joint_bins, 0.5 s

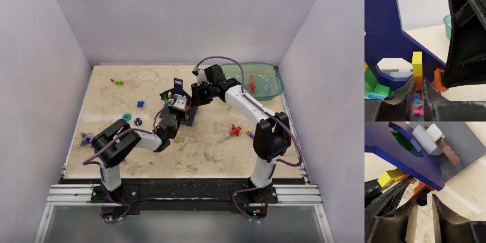R joints 26 106 90 -36 -19 8, 386 -45 153, 36 55 -75, 49 -80 -35, 22. L joints -47 107 44 65 -28 0, 389 3 145, 95 -33 0, -33 -95 1, 10. Camera -155 12 954, 48 0 -87, 0 -100 0

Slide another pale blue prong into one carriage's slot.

128 128 128 127 128 128 65 128 127 127 132 129 128 74
